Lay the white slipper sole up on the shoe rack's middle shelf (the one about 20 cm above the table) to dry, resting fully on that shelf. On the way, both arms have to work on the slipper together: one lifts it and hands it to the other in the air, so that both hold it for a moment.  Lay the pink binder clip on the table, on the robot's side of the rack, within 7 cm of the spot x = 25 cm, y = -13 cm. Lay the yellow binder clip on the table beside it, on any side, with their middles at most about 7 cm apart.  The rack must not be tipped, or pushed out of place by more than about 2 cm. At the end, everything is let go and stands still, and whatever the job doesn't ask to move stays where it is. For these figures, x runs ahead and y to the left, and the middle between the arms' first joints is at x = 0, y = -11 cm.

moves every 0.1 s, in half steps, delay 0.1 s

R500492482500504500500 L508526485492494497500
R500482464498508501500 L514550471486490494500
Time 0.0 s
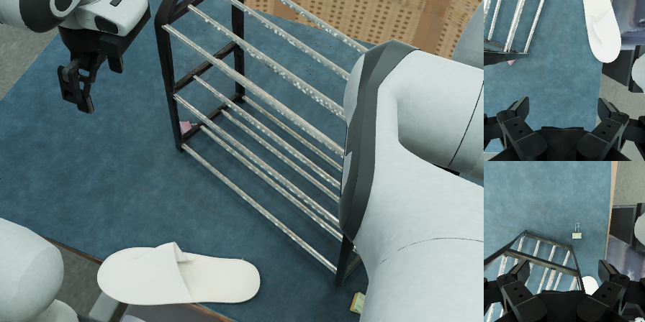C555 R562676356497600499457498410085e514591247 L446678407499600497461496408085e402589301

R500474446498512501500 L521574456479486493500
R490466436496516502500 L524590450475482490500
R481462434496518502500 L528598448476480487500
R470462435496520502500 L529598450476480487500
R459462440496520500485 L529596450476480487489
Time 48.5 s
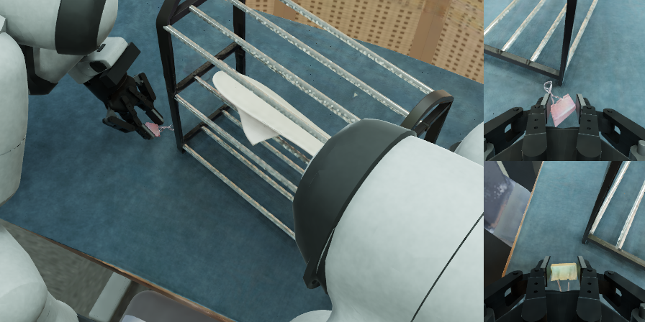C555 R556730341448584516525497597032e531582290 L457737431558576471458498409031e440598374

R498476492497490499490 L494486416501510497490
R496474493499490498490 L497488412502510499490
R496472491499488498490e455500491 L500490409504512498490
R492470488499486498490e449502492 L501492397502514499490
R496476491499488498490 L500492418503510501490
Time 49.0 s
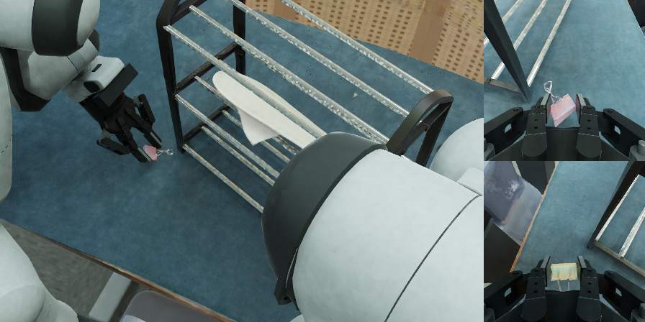C555 R554726340447584511516497599032e525582287 L457737416557574464450497414031e436594369

R496474491499486498490 L505492415504512500490
R492472488499484498490 L509492411504514500490
R489470487499482498490 L514492397504516500490
R492476493501486497490 L511494419504510500490
R492474493501486497490e446508495 L517494416504512500490
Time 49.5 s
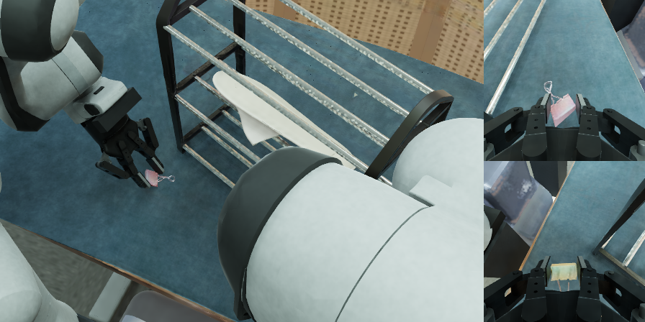C555 R553722337447585505507498600032e517583286 L459737402554574459442497419031e433590363

R489472492501484497490e440510496 L522494413504514500490
R488468488501482497490 L529494401504516500490
R492472493501488497490 L524494421505512502490
R492470493500488496490 L528494421505514502490
R490468489500486496490 L534494419505514502490
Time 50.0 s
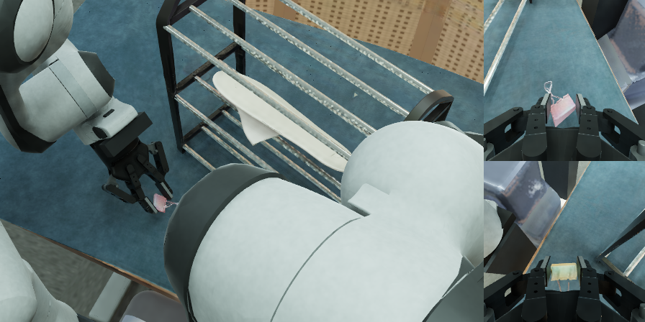C555 R551717336448585501499498600032e509585284 L464736389550574455434498424031e430587357

R487464487500482496490e431522487 L541494411505516502490
R489472492500486496490e439520494 L531496427504512504490
R488470490499486494490 L537494430504510504490
R488466490500486496490 L546494430504510504490
R485460487500484496490 L558494422504512504490
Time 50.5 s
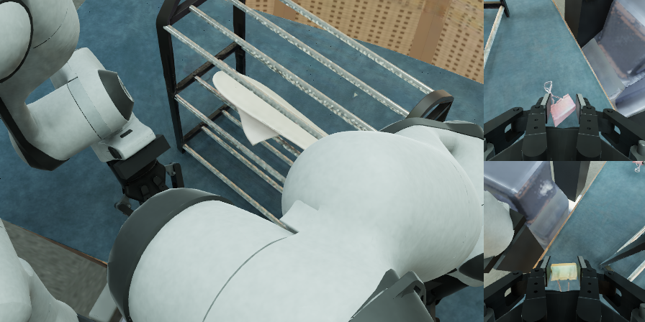C555 R549712333449586495490499600032e499588283 L471735377544574450425500434031e428585352

R491468491500488496490e442526491 L545496438504506504490
R488464493500486496490e437532489 L550500439505506506490
R486460489499482494490 L554502442507506505490
R483454488499480494490 L565502437507510505490
R490462494502486495490 L549502449505506506490
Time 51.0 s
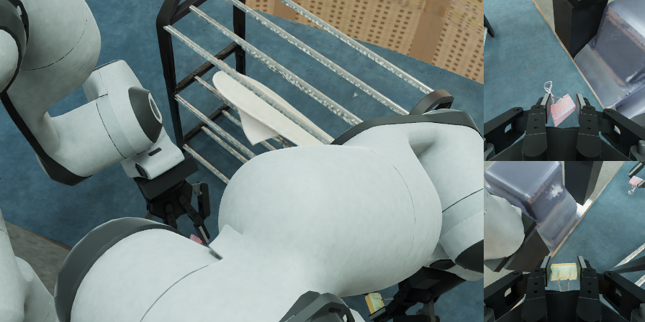C555 R546706330451586490481501598032e489592280 L482735366538576447418501443031e429585348

R487456491501482493490 L548516461505506506490
R484452490502478495490e443540475 L545528473505504506490
R479448490500476496490e444542472 L543538479505504506490
R483450493502478495490 L538546481506506508490
R487460495501482493490 L529544486505506506490
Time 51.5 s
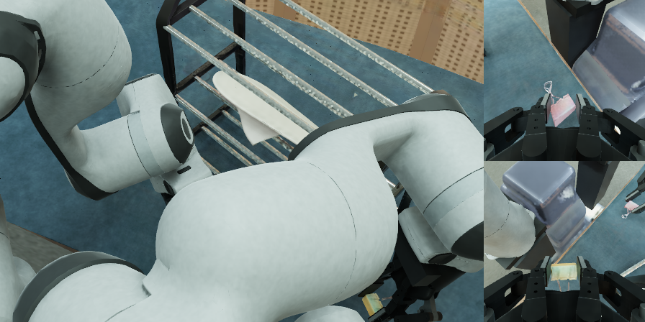C555 R543698326454587484471503596032e480599277 L491737358533577445414501449031e436586347

R490474498502486495490 L517544494505504506490
R492484502501490497490 L507542501504500504490
R494490505502492499490 L502540504505498502490
R495494507502494499490e494504501 L500538504505496502490
R495494507e495504503 L499536503504496503490
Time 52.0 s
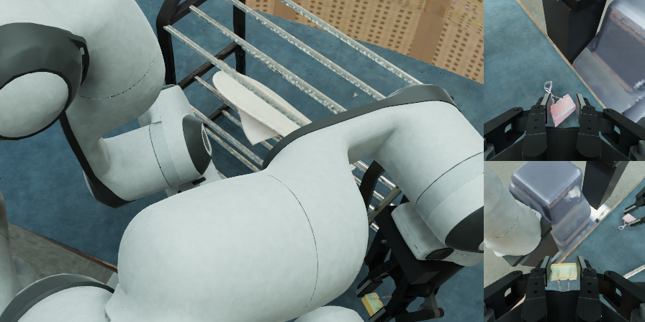C555 R543696326456588482468503595032e476602275 L493742358531578445413500451031e443589348

R495494507 L499534503504496503490
R495494509 L499532503
R497494508 L499526503
R497498508 L499520503
R496500506 L501514502
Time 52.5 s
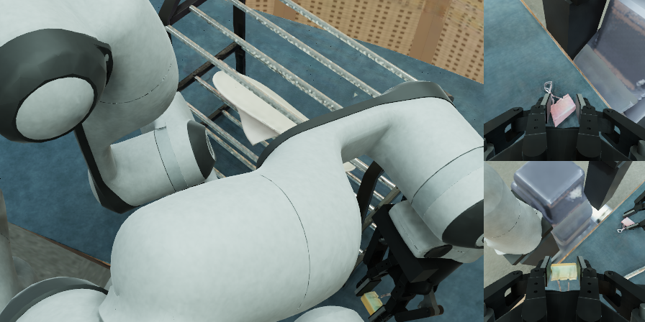C555 R543695326458589481466503594032e475602275 L493745358530578445413500451031e447590349

R497502504 L500510500
R497502504 L500508500
L497506499
L497504499
hold
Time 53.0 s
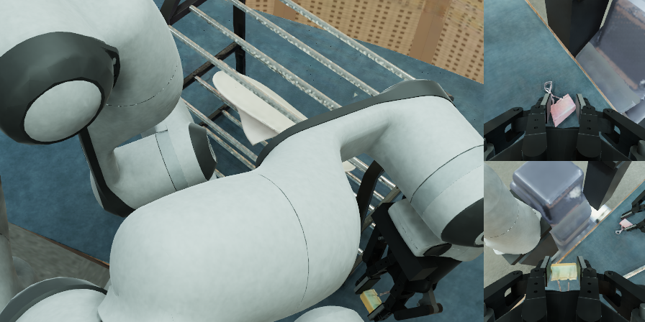C555 R542695327457589482466503594032e475602275 L493747358531579447414500450031e449591349

hold
hold
hold
L497498499500500500515
L497498499500500500515
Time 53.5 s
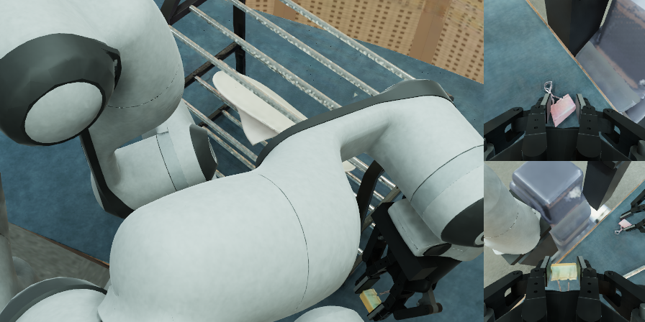C555 R542695327457589482466503594032e475602275 L493747358531579447413500450034e449591349

L498496501500500500515
L498496501500500500508
R504482494500484500490 L495470503
R510460488500468500490 L492446506
R513440480501454497490 L487436511
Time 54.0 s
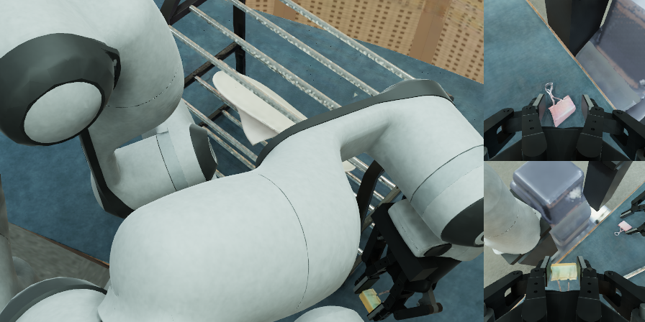C555 R542694326457588481461501592032e475603274 L493746359530579447413500451046e447590349

R513426476501446493490e487516464 L483432515
R509422473503444492490e482524451 L479442517
R506424472504442489490 L475452517
R504432471504442489490 L471464519496496500500
R500438473504442489490 L469470520
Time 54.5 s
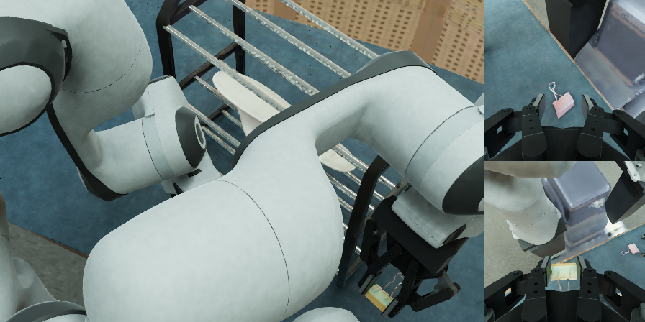C555 R543683323468590469432501574032e473605269 L491738362531580448413502451046e438587347

R497446477505442491490 L469476520
R496452482503442492490 L471476519494498501500
R495460485503444492490 L473478518494498501500
R493464490502444490490 L473480518494498501500
R492472493500444491490 L473480518494498501500
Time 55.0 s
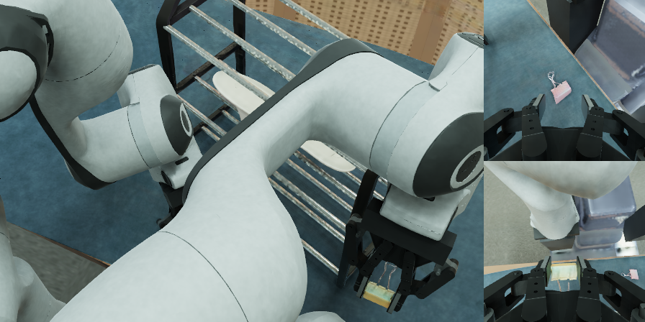C555 R541676321483591463411502545032e473609258 L487737367532580449414503450046e434586348

R489476496500442491490 L470482517494498501500
R487484502498442492490 L471482519494500501500
R487490506497442490490 L471482519493500499500
R487498513497442490490 L473482518
R487504520499440489490 L474484520
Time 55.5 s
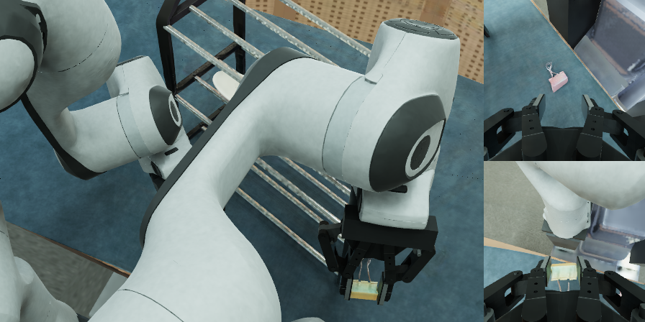C555 R535675322497591459401502512032e475612248 L482736371533579449414502449046e432586349

R489512528499440489490 L475484521
R489516532499440489490 L476484523496502497500
R489526537499440489490 L476482523
R486534540497442490490 L475482526
R484544544496442493490 L475480526
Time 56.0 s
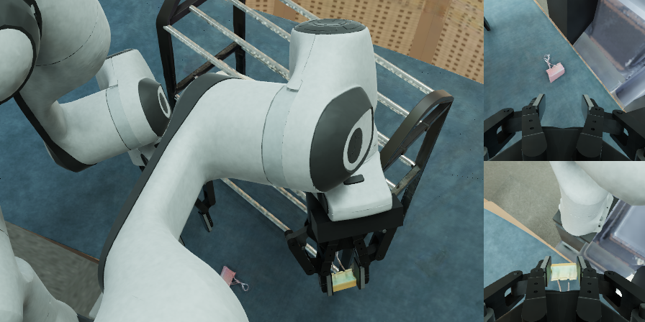C555 R530679328518591462404507471032e480612241 L478736375533579449414502448046e430585350

R479550548496442493490 L475480526496502497500
R475558553496442496490 L475480526
R469562555496442496490 L476480523
R467568559495442498490 L476480523496502497500
R463574561495444498490 L476478523
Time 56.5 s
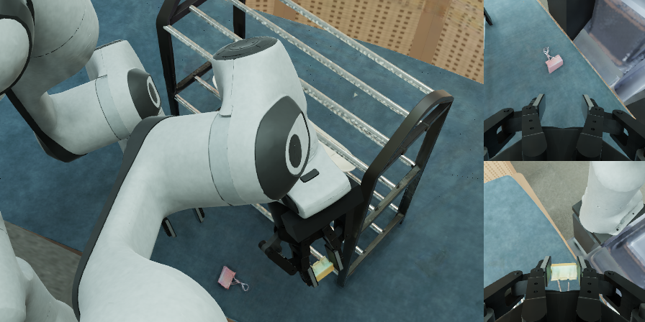C555 R525687336534588467419509442032e485608241 L475735379534580450415503448046e429585351

R474556546496460500490 L480480519
R472558547496462502490 L480480519496502497500
R472562552496460502490 L479480517
R474552546496464502490 L481480516
R472558547496462500490 L479480517498502496500
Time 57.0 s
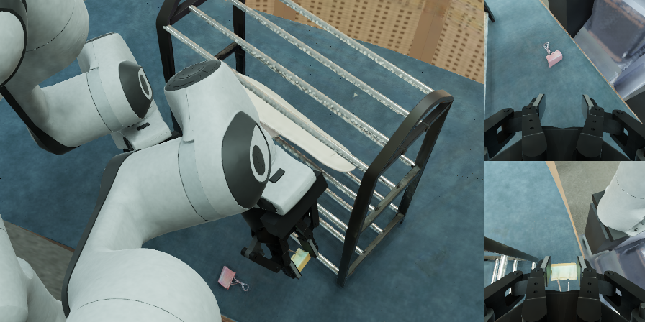C555 R520698344542587474437508423032e487602247 L472734382534580450415503447046e427585351

R473562554495460498490 L478478518
R477556554496464497490 L478478515
R477560558495462498490 L477476516
R474564564495460498490 L478476518
R473560562495462498490 L478476518
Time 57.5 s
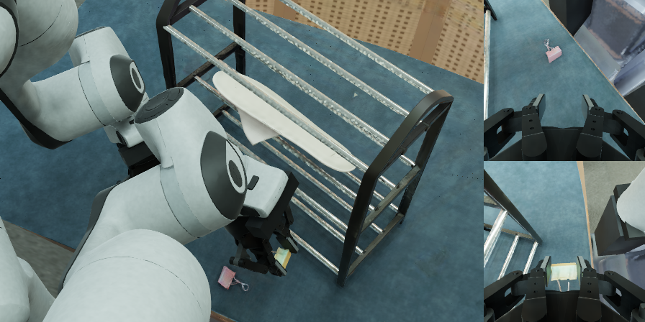C555 R515710351549585483457507410032e488597257 L469732384535580451415505447046e425585351

R468566562494462501490 L478476518
R466570566494462501490 L476476519497500499500
R465568564495464503490 L476476519
R465572564495464503490 L474474520
R462574563495462503490 L474472520
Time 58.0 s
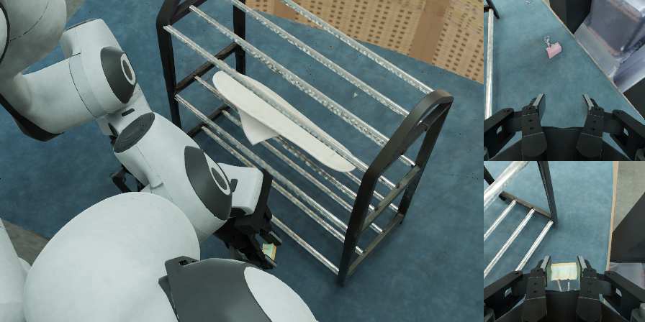C555 R511723359555583491479503402032e486595273 L467731387536580451415506447046e423584351

R464572562495462503490 L474470520
R469570555496462502490 L470470521497500499500
R476564550498464501490 L470470521
R484556544500468500490 L472470520
R491546540501472497490 L473472518
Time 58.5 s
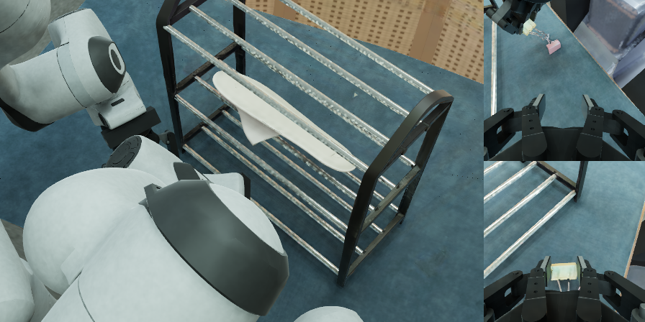C555 R505737366554584499499499400032e481598286 L463728391537580452415508447046e420584350

R498534537503476496490 L478476513
R501528533503484496490 L482480509
R503522528503488496490 L485484505
R502520526503492496490e469528509 L486486503496500504500
R501520524504494498490e470528508 L486486503496500504500
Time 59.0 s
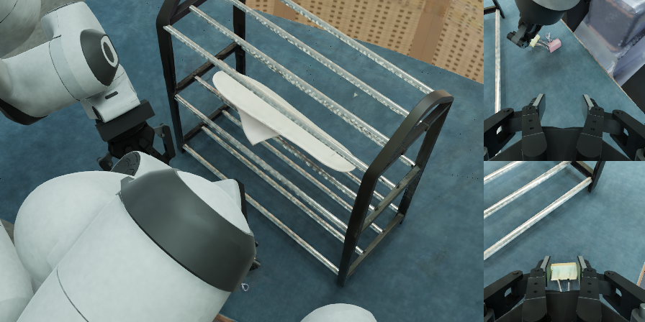C555 R505744368554584502507498400032e476602290 L462726392537580452415508448046e418584349

R500520522505494497490 L486486503496498504500
R500522522505496497490 L490486503
R499520521505496497490 L495490503
R500514522 L498494501
R499510521
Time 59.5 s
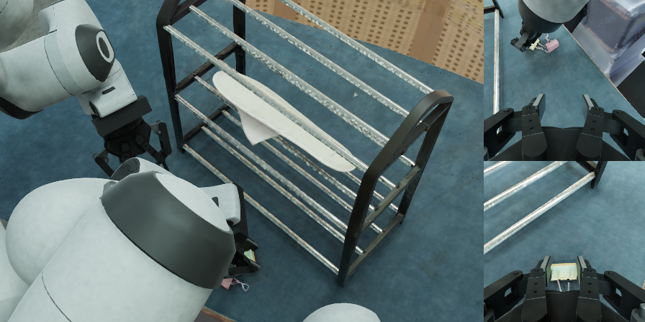C555 R505746368555583503508498400032e474604291 L461725393536579451416506447046e417584349

R499508521
R499508521504496500490
R499508521504496500490
R499506521504496500490
R499506521504496500490
R499506521504496500490
R500506518
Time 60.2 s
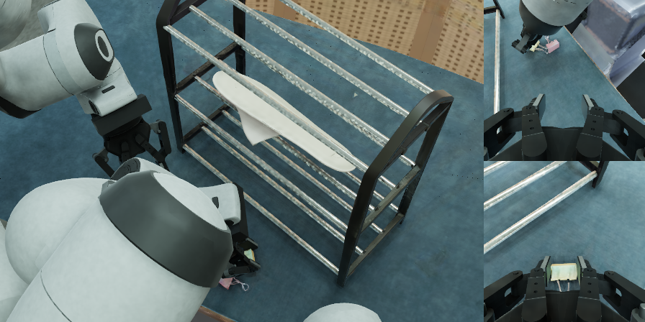C555 R505747369554584504509499400032e473605292 L461724393536579451416506447046e417584349

R502502513
R501500506
hold
hold
R496498497
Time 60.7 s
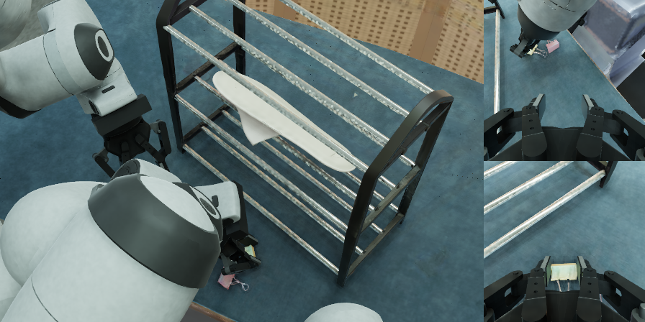C555 R505747371555583505510500401032e472606292 L460725393536579451416505447046e417584349

R498498496
R498498496
R498498496
R498498496
R498498496
R498498496
R498498496
R498498496
R498498496
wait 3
R504498498
R504498498
R504498498
R503498496500500500514
R503498496500500500514
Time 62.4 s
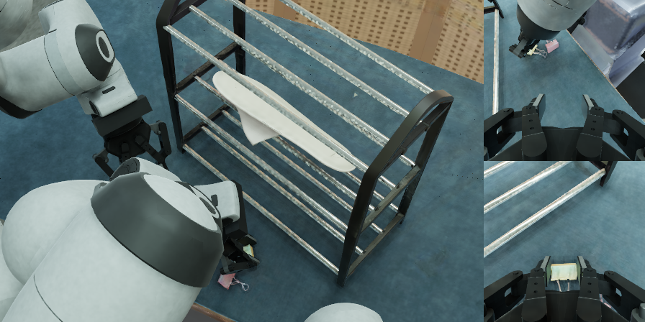C555 R504747371555584505510500400032e472606292 L460725393536579451416505447046e417584349

R501498497500500500514
R499496498500500500508
R476466496
R455434495
R435408494
